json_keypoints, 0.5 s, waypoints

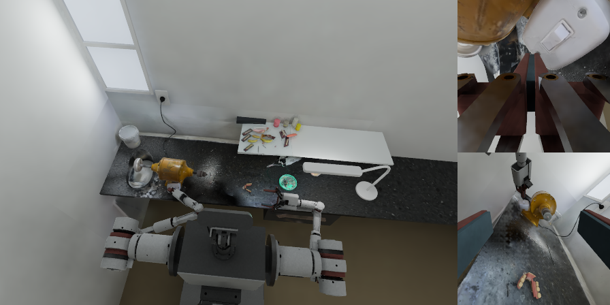R 389 -183 141, 7 100 0, 71 -5 71, 76. L 418 363 72, 51 67 -54, -17 -54 -83, 0. Camera -186 -13 1389, 57 3 -82, 8 -100 2
{"right": {"points": [381.0, -302.4, 140.6, 355.6, -180.2, 107.1, 423.3, -185.2, 174.7]}, "left": {"points": [356.8, 282.9, 136.5, 416.5, 357.9, 63.6, 419.8, 368.6, 80.2]}}

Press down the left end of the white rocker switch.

{"right": {"points": [381.0, -302.6, 140.5, 355.5, -180.4, 106.9, 423.5, -185.5, 174.8]}, "left": {"points": [366.3, 282.2, 126.8, 425.7, 357.5, 54.0, 429.0, 368.3, 70.6]}}
